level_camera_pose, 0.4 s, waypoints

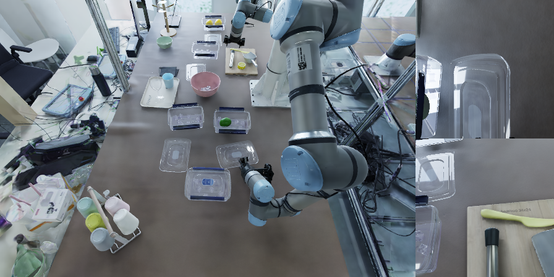R 184 874 1470, 0 86 51, 99 8 -14, 88. L 173 985 546, -14 64 76, 12 77 -63, 33. Camera 1015, 0 81 59, 100 0 0
R546719617500586551599508486088 L543746387486564576512577437033

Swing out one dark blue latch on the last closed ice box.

R546718617 L538710378486587548536549421032
